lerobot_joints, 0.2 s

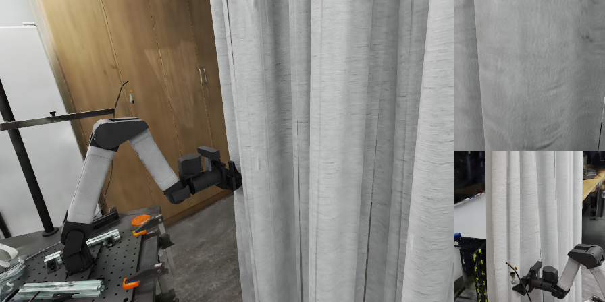R joints 17 122 49 71 -9 0, 497 181 90, 90 44 -2, 44 -90 -1, 66. Camera 333 -625 470, 16 94 -32, 97 -21 -15
{"j1.pos": 17.1, "j2.pos": 121.5, "j3.pos": 48.7, "j4.pos": 71.3, "j5.pos": -9.3, "j6.pos": 0.3, "grip.pos": 89}

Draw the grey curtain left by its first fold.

{"j1.pos": 23.3, "j2.pos": 121.0, "j3.pos": 48.1, "j4.pos": 71.7, "j5.pos": -3.5, "j6.pos": 0.5, "grip.pos": 36}
